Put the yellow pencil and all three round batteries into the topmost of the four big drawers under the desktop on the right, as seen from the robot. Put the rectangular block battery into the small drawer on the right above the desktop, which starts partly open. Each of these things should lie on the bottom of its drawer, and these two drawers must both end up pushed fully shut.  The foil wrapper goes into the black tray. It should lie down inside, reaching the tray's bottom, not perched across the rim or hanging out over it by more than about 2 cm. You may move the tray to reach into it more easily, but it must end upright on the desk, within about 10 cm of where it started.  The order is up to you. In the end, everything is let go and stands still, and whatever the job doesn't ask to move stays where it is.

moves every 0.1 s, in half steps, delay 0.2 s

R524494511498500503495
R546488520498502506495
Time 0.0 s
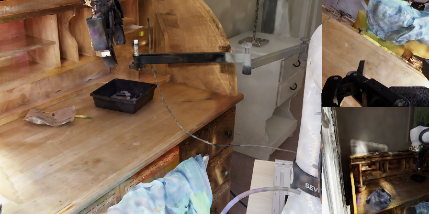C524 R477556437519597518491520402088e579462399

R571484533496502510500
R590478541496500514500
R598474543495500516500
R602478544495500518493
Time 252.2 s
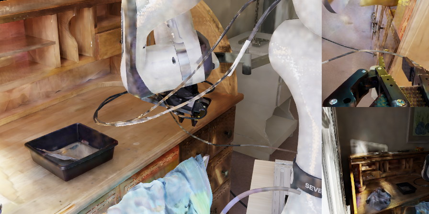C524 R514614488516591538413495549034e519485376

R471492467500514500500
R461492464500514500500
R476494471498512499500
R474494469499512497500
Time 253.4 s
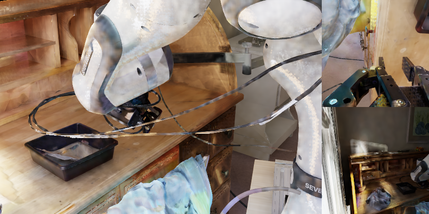C524 R483610468512591540418486556034e525497351

R473496476499514494500
R463496469499514494500
R475498479499512494500
R472500480500512496500
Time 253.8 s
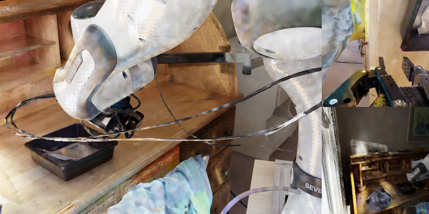C524 R474609461511591541420484558034e527501347

R471504479500514496500
R466506476499514494500
R475508484500512493500
R482510491500512493500
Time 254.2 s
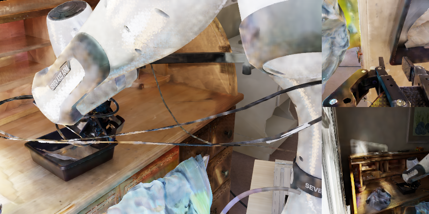C524 R464608455509591541422481559034e528504344

R491514499500512493500
R496514502500512493500
R500516507498512492500
R502514511499512490500
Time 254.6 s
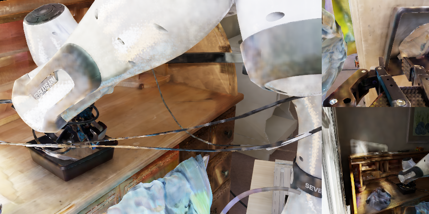C524 R456609450508591542423479560034e527507342

R511512516499510490500
R514516523499510490500
R518520528498510492500
R519524529496510491500
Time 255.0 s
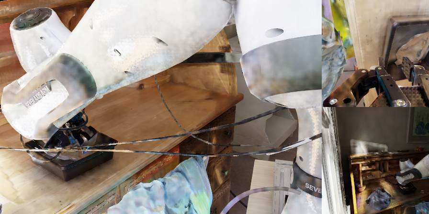C524 R453610447508590543424478561034e527509342

R518526528496510491500
R518524528495510492500
R519518529497510493500
R522514528497510493500
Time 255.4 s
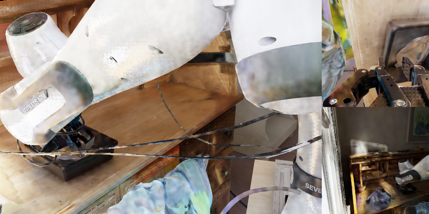C524 R452612447509590543424479561034e526510342

R523512527497510493500
R525512528495508492500
R525512528495508492500
R522508526497508493500
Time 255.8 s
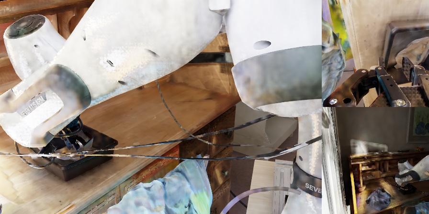C524 R452613448510590542425479563034e524511343

R515504517497504493500
R507502504
R502500497
R499500490
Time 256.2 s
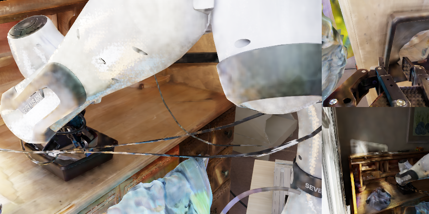C524 R455613452514590541426482565034e522511344

R500500493
R502498494
R503498495
R503498495
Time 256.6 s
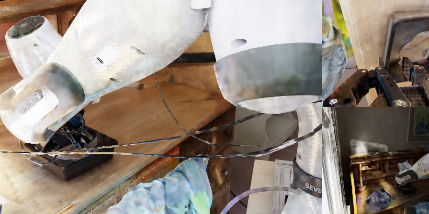C524 R454614451514590541426482565034e522511344

R503498495
R502498497
R504498498
R504498498
R504498500
R504498500
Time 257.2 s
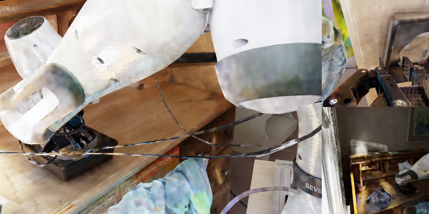C524 R454614451514590541426482564034e522511344

hold
hold
hold
hold
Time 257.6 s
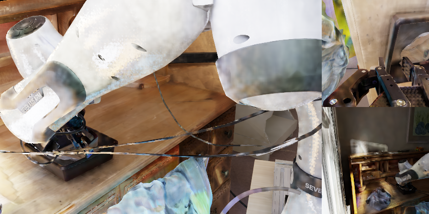C524 R455614450514590540426483565034e522510344

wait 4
R502514508
R503530514
R505546522
R503562528
R501564532
R500560531
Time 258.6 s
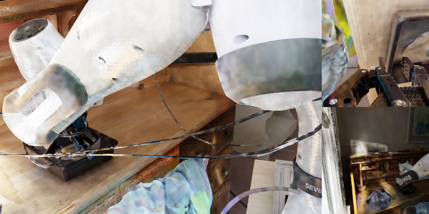C524 R456617452515590541426483565034e521511345

R494544525
R489530517
R485520512
R485518509
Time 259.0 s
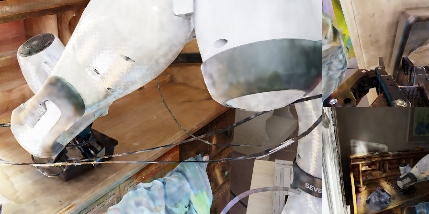C524 R458622454516590541426483565034e518512347

R485518509500498504466
R489516510501498503466
R495510511502500501469
R498506511503500499479
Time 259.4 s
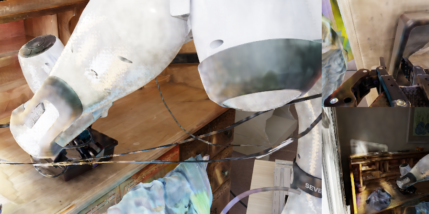C524 R456624454514591540426482565016e517513348

R500504504501500498489
R502502501501500498493
R503502499500500500493
R504502498500500500493
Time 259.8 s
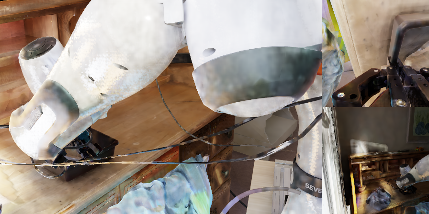C524 R456624456513590541426482564007e516514348

R504502498
R504502498
R504502498
R504502498
R500492507
R498480518
R494474543
R489466566
R484466585
R481468592
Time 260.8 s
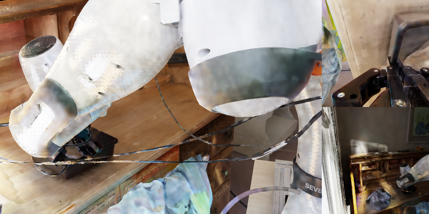C524 R455623459513590541426482564007e514514350

R480474594
R480478594
R479482593
R479486593
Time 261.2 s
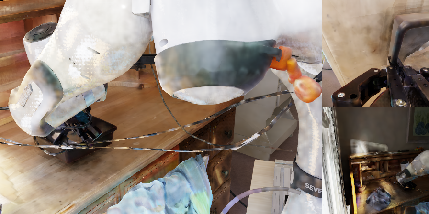C524 R453620474513591540426482565007e507514359

R481490566e472496556
R483492567502496497493e473496557
R483490572502496497493
R484490559
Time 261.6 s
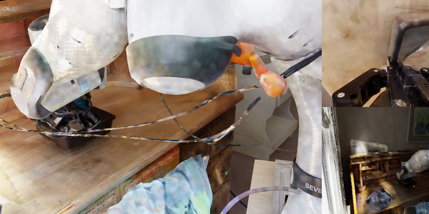C524 R451620487513591540426481565007e501515368

R485488569
R484488577502496497493
R485490569
R485490576502494497493
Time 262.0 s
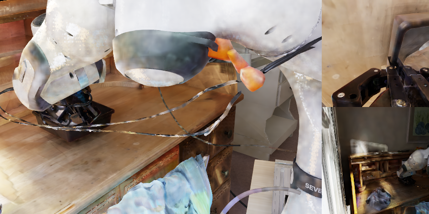C524 R449619497512591540426481564007e498517376

R486490581502494497493
R485490571502494497493
R487490580
R487490584
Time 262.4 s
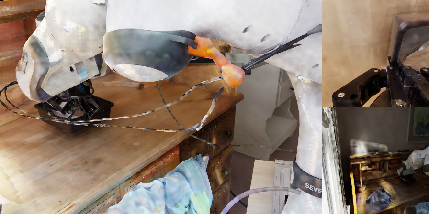C524 R448619509512591541425481563007e495519386

R487490572
R493492578
R501494581500500496493e495508575
R501494569e496506566
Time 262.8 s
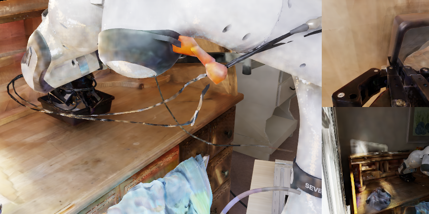C524 R448619521511590541424480563007e492521395

R513494572499506494493
R522494573499510497493
R519494555498510496493
R533498549499516494493
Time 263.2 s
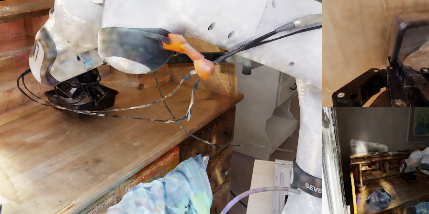C524 R450620533512590541426480564007e492523405

R541498540499520494493
R537498531499520494493
R536498525499522494493
R532498520500520496493
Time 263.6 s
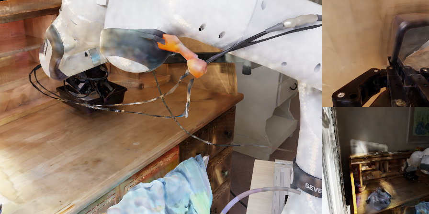C524 R457621542514591540430481569007e492525412

R528496515500520496493
R525496513500518496493
R518494509500514496493
R513494506500512496493
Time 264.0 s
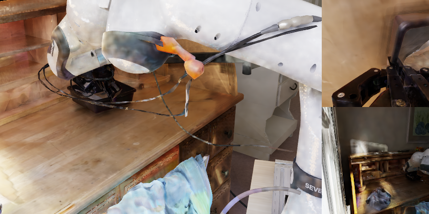C524 R462623545517591538436481574007e492527415

R511496502500510496493
R507500500500510496493
R508504498500510496493
R508506498500510496493
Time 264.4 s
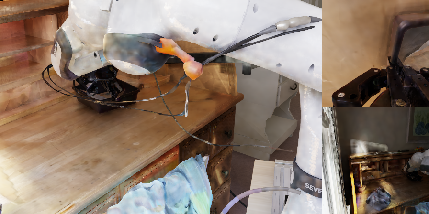C524 R464624547518591538438481576007e492528417

R508506498499510494493
R508506495499508494493e501500506
R508506495499508494493
R509506494499508494493
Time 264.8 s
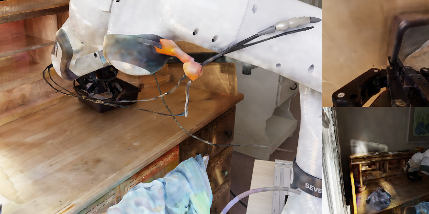C524 R464624548518591538439480577007e492528417

R507506493499506494493
R505506492499506494493
R505506492499506494493
R505506492498504496493
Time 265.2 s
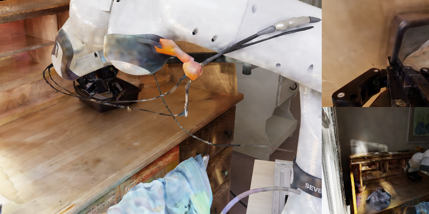C524 R464624548520590538439480577007e492528418

R505506492
R504506493
R504506493
R504506493498502499527
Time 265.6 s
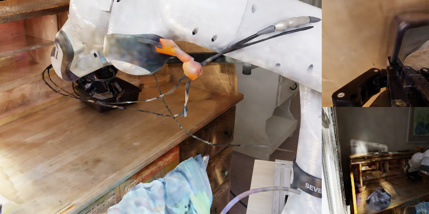C524 R464624548521590538440481578007e492528418

R504506493498502499527
R504506493498502499527
R500496500500500500517
R494486501502500501507
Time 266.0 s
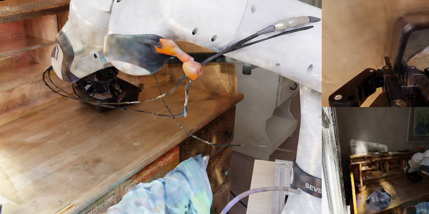C524 R465626547522590536441483579027e492528418

R492482502
R493482503
R494484501
R498488499
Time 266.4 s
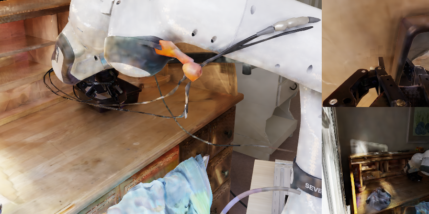C524 R465626547522590537441482579035e492529418

R499494494
R500498493
R500498493
R497482486
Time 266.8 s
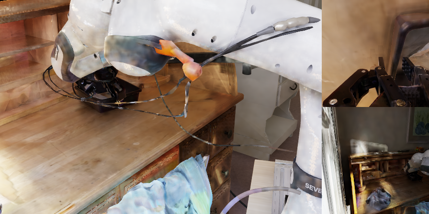C524 R464625548522590538441482579035e492528418

R494464480
R491448473
R490438467
R488436455
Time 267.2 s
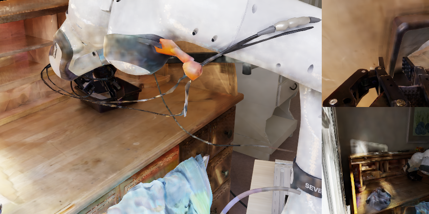C524 R463621547522590538441482578035e492526416

R487436446
R484436435
R481438429
R484446435
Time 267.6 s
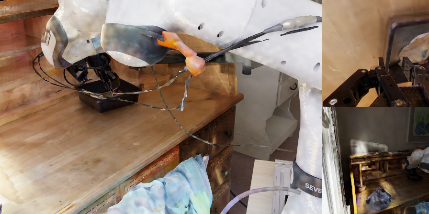C524 R460611541522590538441482578035e493521410

R488456445
R498474466
R504488483e508478488
R508496495e506484499
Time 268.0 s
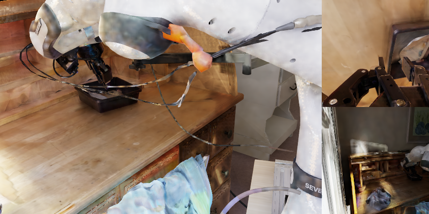C524 R457604532522590537441482578035e493517404

R504498500
hold
R496500500
R496502500
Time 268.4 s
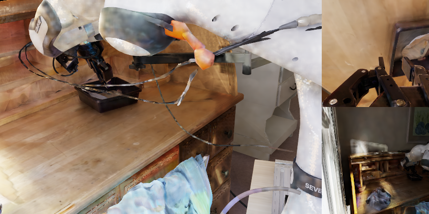C524 R458603531523590537441483579035e494515402

R496502500
R497502501
R498502503
R498500503
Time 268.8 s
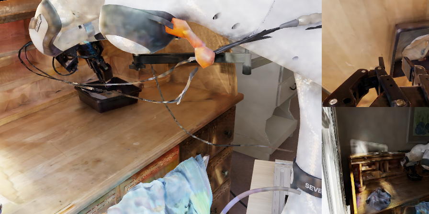C524 R458603531523590537441483579035e494514402

R500500504
R500500504
hold
hold
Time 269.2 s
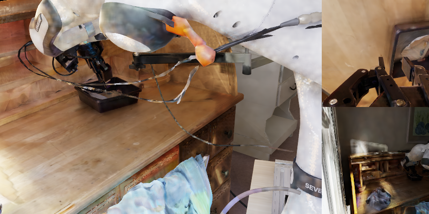C524 R457603531522590537441482579035e494514402

hold
hold
hold
hold
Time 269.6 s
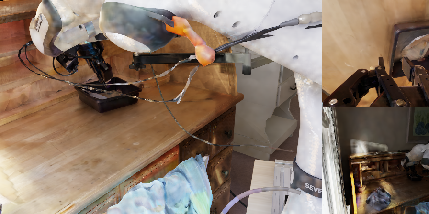C524 R458603531522590537441482579035e494514403

hold
hold
hold
hold
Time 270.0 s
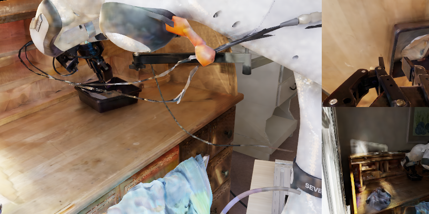C524 R458603531522590537441482579035e494514403

hold
hold
hold
hold
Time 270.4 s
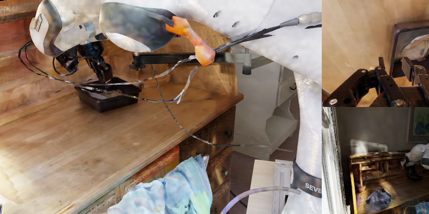C524 R458603531522590537441482579035e494514403

done
